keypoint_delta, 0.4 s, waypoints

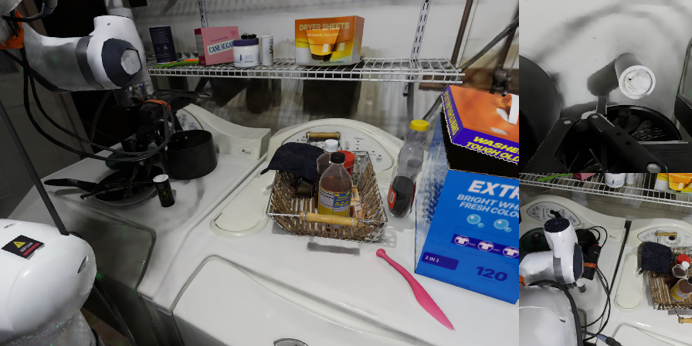R -302 337 649, 1 100 0, -39 0 -92, 65. Camera 463, -3 51 86, 100 6 0

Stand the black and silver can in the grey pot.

R508553495498500495501500504
